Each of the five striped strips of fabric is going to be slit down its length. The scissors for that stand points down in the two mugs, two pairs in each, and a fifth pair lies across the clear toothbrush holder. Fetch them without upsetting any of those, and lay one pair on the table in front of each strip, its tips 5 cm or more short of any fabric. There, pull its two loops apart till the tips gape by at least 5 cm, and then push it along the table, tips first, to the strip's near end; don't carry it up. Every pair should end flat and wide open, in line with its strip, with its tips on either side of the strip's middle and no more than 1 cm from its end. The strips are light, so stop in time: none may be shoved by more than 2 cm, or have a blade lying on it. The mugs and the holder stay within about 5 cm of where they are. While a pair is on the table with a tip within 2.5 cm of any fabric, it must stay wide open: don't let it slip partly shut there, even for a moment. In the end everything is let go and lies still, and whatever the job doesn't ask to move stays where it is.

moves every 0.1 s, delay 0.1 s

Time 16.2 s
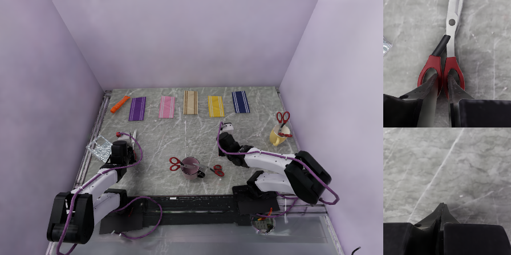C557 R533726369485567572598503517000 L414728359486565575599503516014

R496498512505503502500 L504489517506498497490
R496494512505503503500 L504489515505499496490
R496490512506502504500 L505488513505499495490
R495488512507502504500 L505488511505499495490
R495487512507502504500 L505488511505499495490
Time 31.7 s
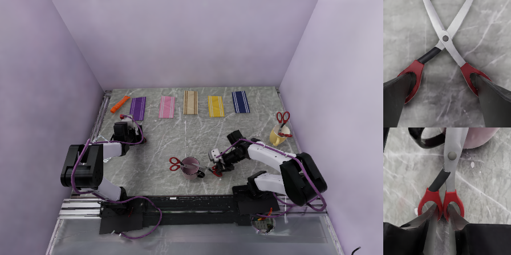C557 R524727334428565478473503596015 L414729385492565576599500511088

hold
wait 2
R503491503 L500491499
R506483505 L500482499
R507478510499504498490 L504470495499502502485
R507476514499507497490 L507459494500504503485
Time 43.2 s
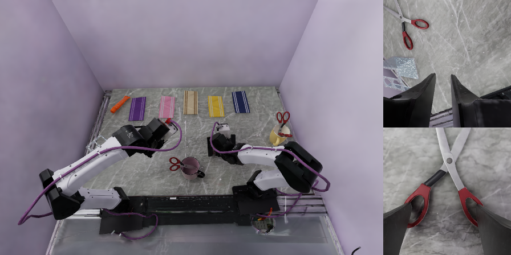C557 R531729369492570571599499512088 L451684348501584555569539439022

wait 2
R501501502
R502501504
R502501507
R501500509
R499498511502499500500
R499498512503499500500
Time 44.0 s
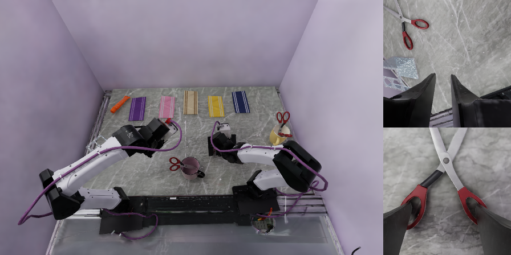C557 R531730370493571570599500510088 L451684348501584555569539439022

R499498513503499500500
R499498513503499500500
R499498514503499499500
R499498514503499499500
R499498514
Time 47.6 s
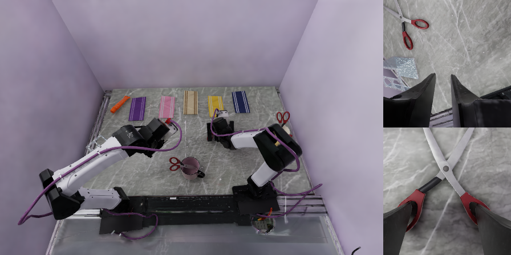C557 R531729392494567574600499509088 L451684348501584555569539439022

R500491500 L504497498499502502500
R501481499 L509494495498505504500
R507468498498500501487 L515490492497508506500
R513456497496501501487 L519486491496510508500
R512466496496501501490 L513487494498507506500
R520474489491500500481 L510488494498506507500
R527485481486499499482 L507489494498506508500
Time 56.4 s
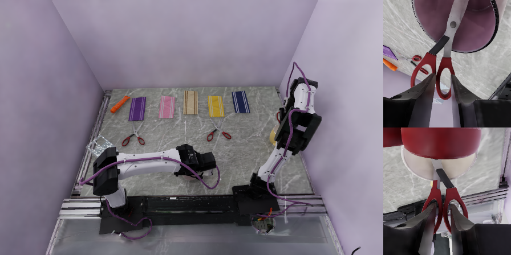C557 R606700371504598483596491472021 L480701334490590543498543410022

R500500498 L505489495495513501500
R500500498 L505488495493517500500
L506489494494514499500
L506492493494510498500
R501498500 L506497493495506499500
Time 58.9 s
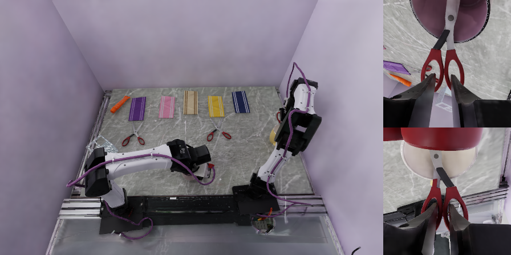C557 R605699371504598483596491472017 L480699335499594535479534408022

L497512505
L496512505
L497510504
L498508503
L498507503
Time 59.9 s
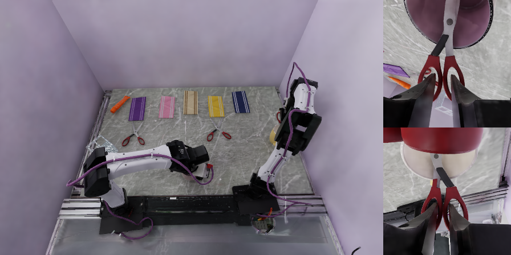C557 R605699371504598482596491473017 L479702336500594534479534408022

hold
hold
hold
hold
hold
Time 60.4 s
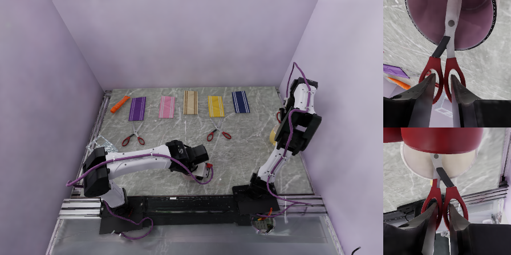C557 R605699371504598482596491473017 L479703337500594535479534408022

hold
L498501500
L498501500500500501478
L498501500500500501478
L499500500500500500486
L500500500500500500486
L499500500500500500486
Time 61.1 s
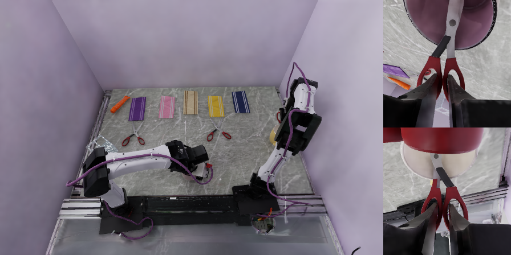C557 R605699371504598482596491473017 L479703337500594535479534408015

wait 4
R499492496502500499490 L495492500
R499484492503500498490 L490485500
R497473487505500498490 L483474500
R496461481506500497490 L478465500
R496454476509499496490 L473458498501497500490
R498453474511499496490 L473453496502495498490
R499459472513498496490 L472451493503490495490
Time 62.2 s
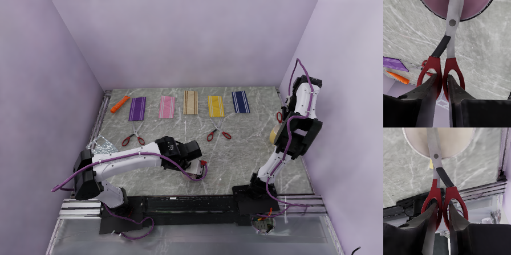C557 R604691367505599487596491473017 L472695337501594534481534408015

R500464471515497496490 L471451491504486492490
R500468472516496496490 L478461496505481490490
R499472472516495497490 L486471503506477488490
R496482478515495498490 L499486512507475487490
R494490485515494498490 L509495520508474486490
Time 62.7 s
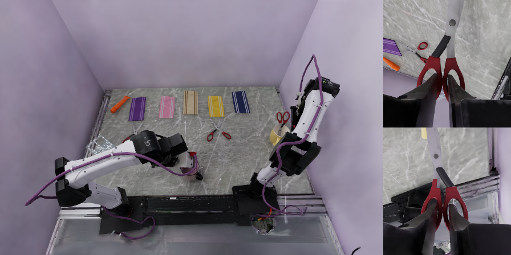C557 R604676355511599505596491474017 L464681334506592538499538407015

R490501499516494499490 L517498525509473484490
R489507511518494498490 L522501529510473482490
R489511521520494497490 L525505530510473482490
R491512529522495496490 L526508531511473482490
R491513533523495495490 L526512531511473483490
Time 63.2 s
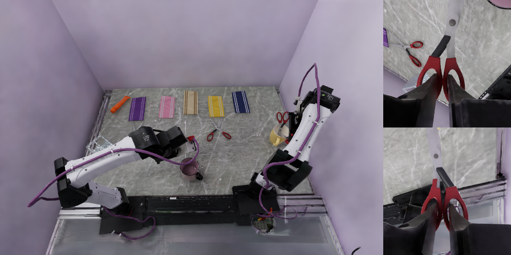C557 R598677350508598518597496478017 L466682340510589545532540414015

R492512536524495495490 L526513531511473482490
R492515537525496496490 L526515532511472482490
R492516538525497496490 L526516533511472481490
R491518539526498496490 L526517534511472481490
R491518540527498496490 L526518534512472481490
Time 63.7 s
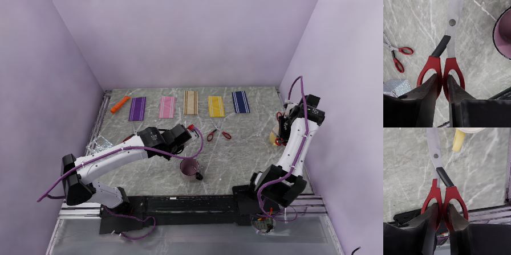C557 R592685355508593536599497485017 L472688347510584554560538430015

R492517540528498496490 L526517534512472480490
R492516541528498496490 L526517534513472480490
R492515542528498496490 L525518534513471480490
R492516543528498497490 L525519535513471480490
R492517543528498497490 L525522535513471479490
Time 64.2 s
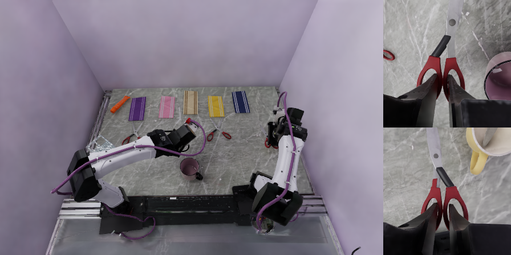C557 R586698361507585552599498490017 L477697355508578562583529453015

R493517543529498497490 L524525535513471479490
R492516543529498497490 L524526535513471479490
R493515543529498497490 L524526535514471479490
R492513543530498497490 L524525535514471479490
R494509543530498497490 L522524533514472480490
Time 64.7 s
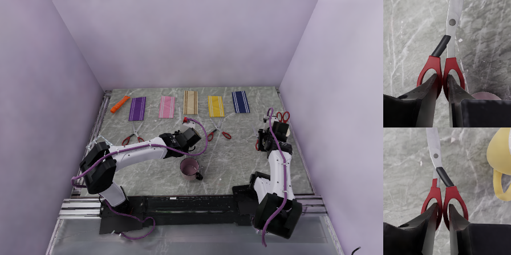C557 R580713366505575566600498495017 L483710362502573569597516481015

R497499538527499497490 L518515528513477484490
R500493536523501498490 L515513526512481487490
R502490535520501498490 L512511523510484490490
R501494531517501499490 L512511522509486491490
R501498525514501499490 L510512520508487493490
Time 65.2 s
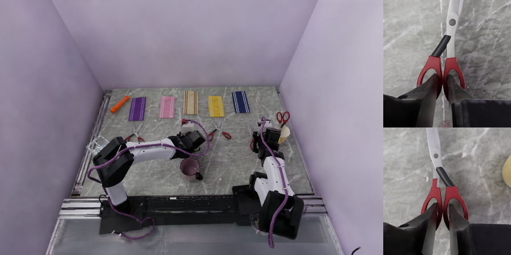C557 R577722372502567574600498498017 L488719367497569573600503501015

R502496523513502499490 L509508518508490495490
R503492522512502499490 L509504518508492496490
R503491522511502499490 L510501517508493497490
R503492520510502499490 L510501517508493497490
R503493519509502499490 L510501517508494498490
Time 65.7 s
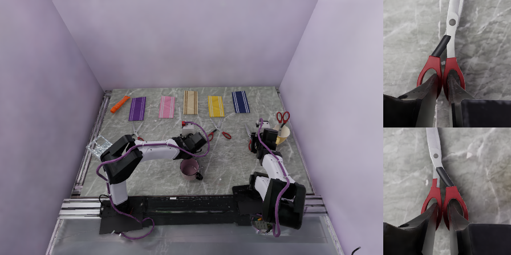C557 R576727373501568573600499499017 L489725369494569572600502507015

R503492518509502500490 L511499517508494497490
R503489517510502499490 L511495517508495497490
R503488516510502499490 L511492517508495496490
R503488514510502499490 L511490517508495496490
R503488514510502499490 L511489517508495496490
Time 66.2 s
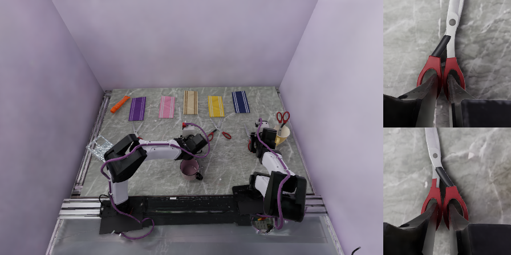C557 R576729374501569572600500499016 L489728369493569572600503508015

R503488514510502499490 L510490516508495496490
R503488514510502499490 L510490516508495497490
R502488514509501499490 L508492514507496497490
R502489513509501499490 L504494509505497499490
R502489512508500499490 L501497504503498499490
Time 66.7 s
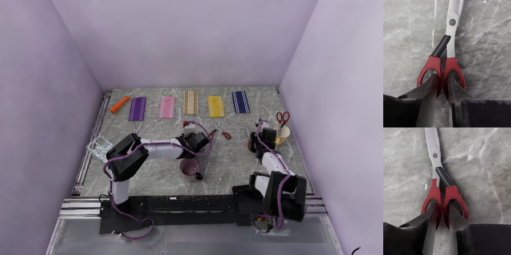C557 R577728375502568574600500498016 L491726372492566575599499511015

R502491509506500499490 L500499501
R501493507504500499490
R501495504
R501497502
R501498501
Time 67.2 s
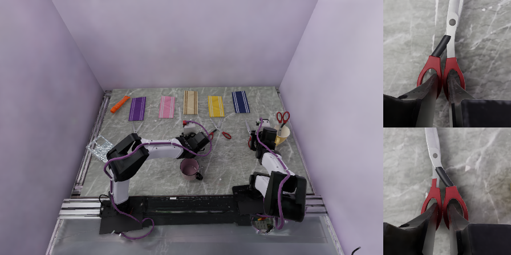C557 R577726378502563577600500497016 L491725373491564577599499513015

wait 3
R500504499498500501490 L500505499499500501490
R500507498496501501490 L501508499
R500509498495501501490 L501509500499500502490
R500508498495501501490 L501509500
R500507499496501501490 L501506500499499501490
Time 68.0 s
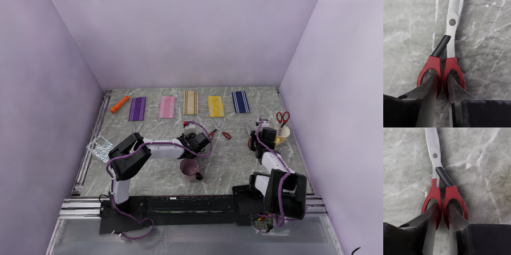C557 R577728377502566575600500497016 L491727373490565576599501513015

R500502501498500501507 L501503501500499500508
hold
R500498503
R501498503
R501498503
R501498503500500500514 L499499500500500500514
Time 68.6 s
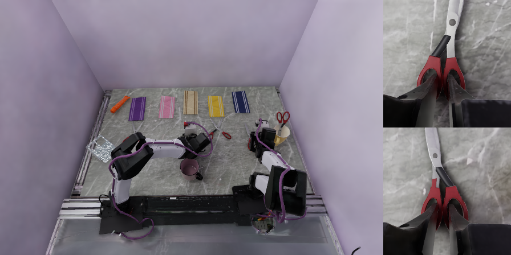C557 R577730376502568574600500497016 L491729373489565575599501513015

R500498502500500500509 L499499500500500500511
R499498502500500500522 L499500500500500500523
R499501501500500500513 L500500500499500500514
R500502500499501499527 L500500501499500500526
R499503500499501499517 L500500502499501500517
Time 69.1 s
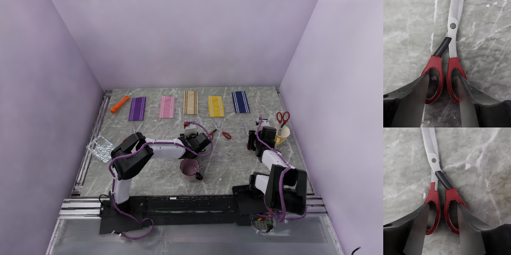C557 R577728378503567574600500496042 L491728374489564576599500514042

R499502501499500499527 L499502501499501500527
R499502502499500499517 L499503501499501500517
R500501502499500499528 L498503501498501500527
R499501502500500499517 L497504502498501501517
R499501501500500499511 L497504501498501501512
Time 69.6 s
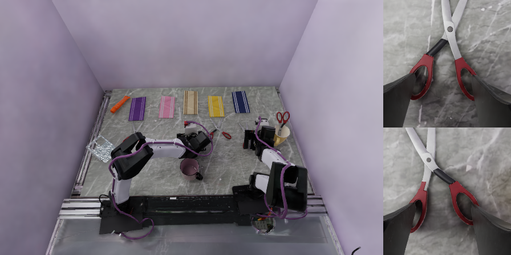C557 R577729378503567574600499497082 L492728374490564576599499514082

L497504501
R500502499 L498504500
R500502498 L499504499
R499502498 L498504499
R499502498 L498504499
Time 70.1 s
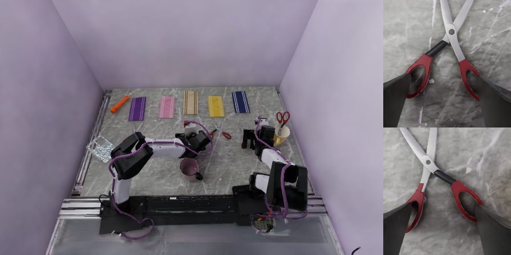C557 R577728379503567574600499497088 L492727375490564576599499514088

R499502498 L499504499
R500502498 L500504498
R500502499 L500504497
R500502498 L500504497
R500502498 L500503498
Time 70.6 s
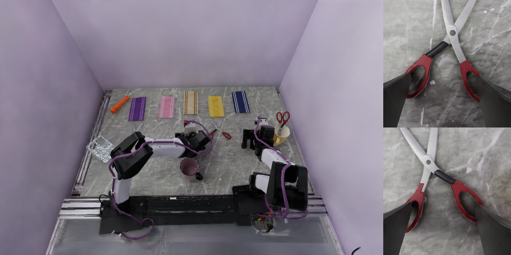C557 R577728379503567574600498497088 L492728375490564576599499514088

R500502498 L500503498
R500502499 L499502499
R500502499
R500502499
R500502499
R499501501 L499501502
R498501503 L499501504
R498501506 L499501506
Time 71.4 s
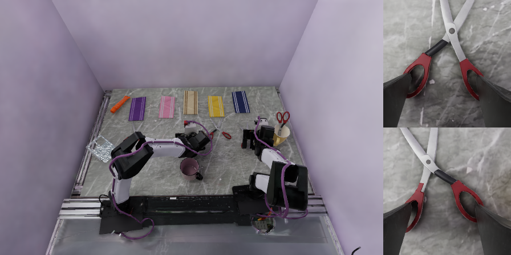C557 R577729379503567574600499497088 L492728375490565575599500513088

R497500508 L500500509500501500500
R498498510 L501499511
R498498510500499500500 L502498512
R498498511 L503498513501502499500
R498498511 L504498513
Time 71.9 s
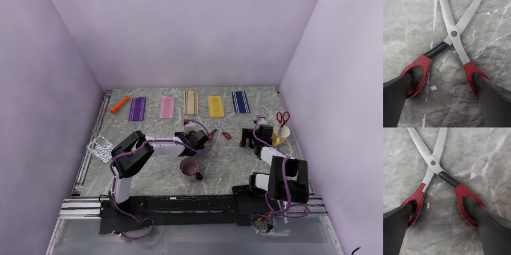C557 R576730381503567574600500497088 L491729377490565575599500512088

R497498512 L504498514
R497498512500499499500 L504498514
R498498513 L504498515501502499500
R498498513 L504498515
R499498513 L504498515
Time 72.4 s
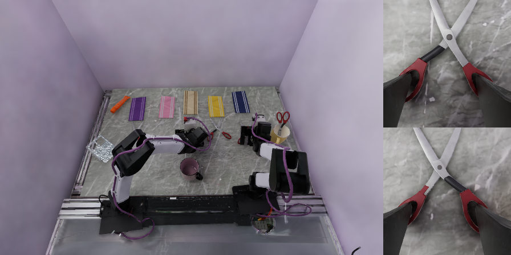C557 R574730385501567574600500498088 L491729381492565576599500511088

R499498513499499499500 L504498515501502500500
R499498513 L504498515
R499498513 L504498515500502499500
R498498513 L504498515500502499500
R498498513 L504498515
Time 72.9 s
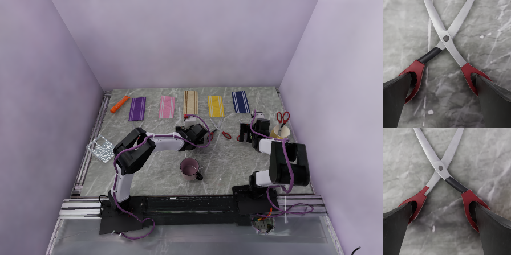C557 R574730390501567574600500499088 L491729385493565576600500509088

R498498513 L504498514501503499500
R498498513500499499500 L504498514
R499498514 L504498514
R499498514 L504498515
R499498511 L504498512
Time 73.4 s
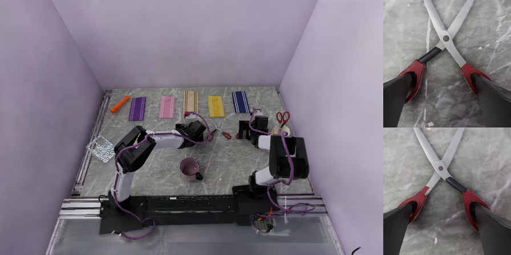C557 R573730394501567574600500499088 L491729389495565576600500507088

R499498510 L504498511500502499500
R499498509 L504498511
R499498509 L504498511
R499498510 L504498512501502499500
R499498511 L503498512
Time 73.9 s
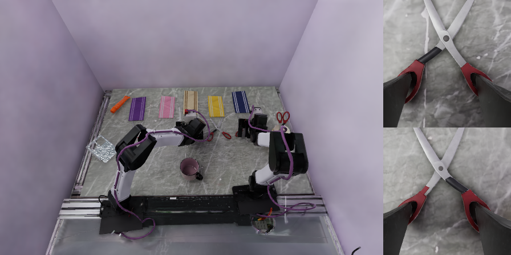C557 R573730397501567574600500499088 L491729392496565576600500506088

R499498511 L504498511
R500498508 L504498509
R500498505 L503498507
R500498503 L503498505
R500498503 L503498504
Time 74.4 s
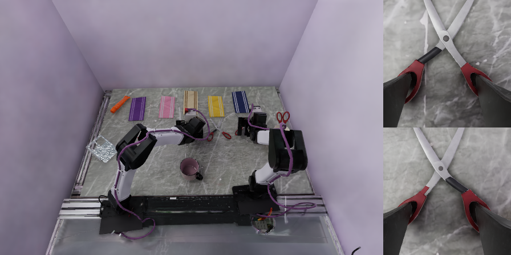C557 R573730399500567574600500499088 L492729394496565576600500505088

R500498503 L503498504
R500498503 L502498503
R500498502 L502498502
L501498501
L501498501
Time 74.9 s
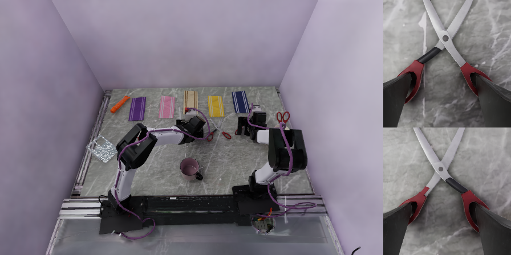C557 R573729400501567574600499499088 L492729395497565576600500504088

L501498501
L501498501
L501498501
L501498501
L501498501
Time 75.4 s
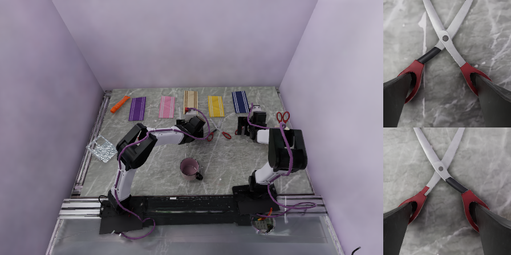C557 R573729399501568574600499499088 L492729395497565576600500504088

L501498500
L501498500
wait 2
R500490500 L500489500
R500481500 L500480500
R502469499502500499489 L493470496500500500488
R504462498502501499489 L484462491500500501488
R507466494501501498478 L469462485499500501476
R510475491499502497485 L459464481500500501484
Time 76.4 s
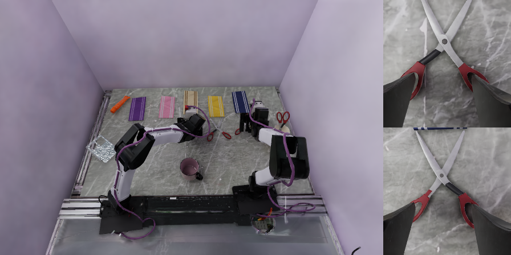C557 R573719401501564576600498500075 L492723396498564577600498504074

R511485488498502497489 L455478478498500503489
R513489487497503497483 L453488475497501505482
R516486489498503497484 L454493475496502505482
R517483492500504496489 L453494473496502505487
R517480493501504496485 L453489475497502503486
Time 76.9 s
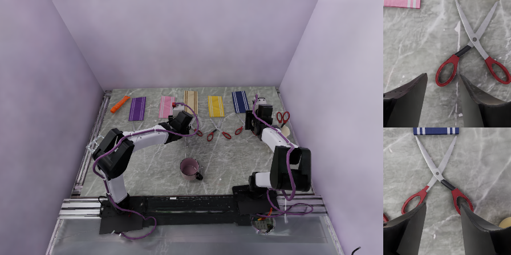C557 R575711398504564577600495499047 L477714391497563578600497506044

R516481492501503496486 L454487475498502503487
R517482492501503496490 L455490474498503503491
R518482492501504496491 L455493474497503504495
R518483491501504496492 L454495473496503504500
R518483492501504496494 L456496473496503504500
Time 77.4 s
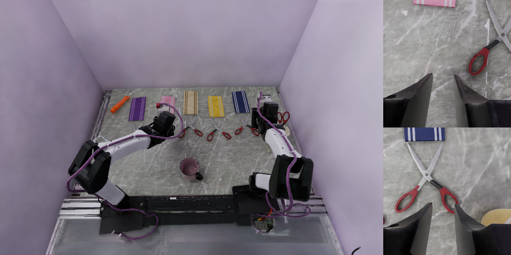C557 R580704396509562578599490497028 L461706385497561579600496507029

R519483491501504495500 L455497472495503504500
R520483491501504495500 L455498471495503505500
R520484491501504495500 L457500471494503505500
R521485491502504495500 L457501470494504505500
R521485491502504494500 L457502469494504505500
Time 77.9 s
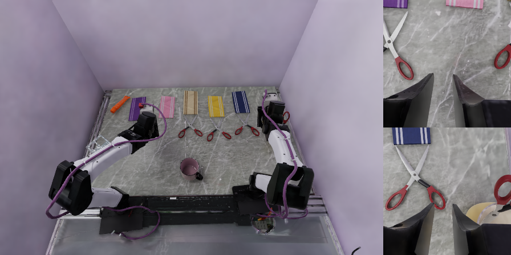C557 R585697394515559579599485493025 L445699380496560580600496508027

R520486491502503494500 L458504469493504504500
R521486491502503494500 L459504469493505504500
R522487491503504494500 L460505469492505504500
R522488491503504494500 L462507469492506504500
R522491491503503494500 L464507468492506503500
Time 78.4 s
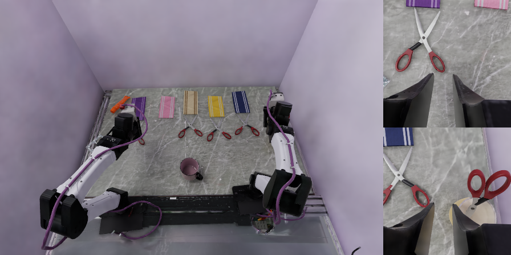C557 R592692391522555581597478488025 L427693374493559581599497510027

R523494492503503494500 L465508468492507503500
R522497492503503494500 L468509469491507502500
R520502496503502495500 L469508470491508502500
R517505500503500496500 L475508472492508501500
R515508502502500498500 L480505476493509500500
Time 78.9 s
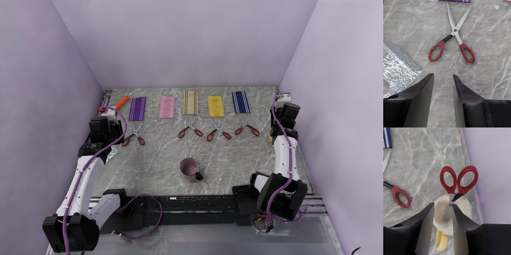C557 R601689388530550581594471482025 L410690366490561579599500513027

R513509504502499499500 L487500481496509500500
R508509504 L497499487497509499500
R506510504 L499498489498509499500
R505510505 L500498490498508499500
R505511505 L497497490499506499500
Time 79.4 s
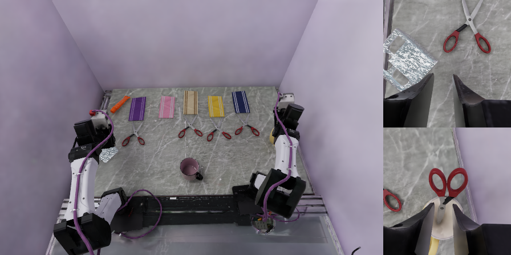C557 R605689389532549581593469482025 L402689361492563577600501510027

R506512504 L498497491499505499500
R505511503 L500498492499506499500
R505510503 L501498493499506499500
R504511503 L500498493499505499500
R505511503 L501499493499505499500
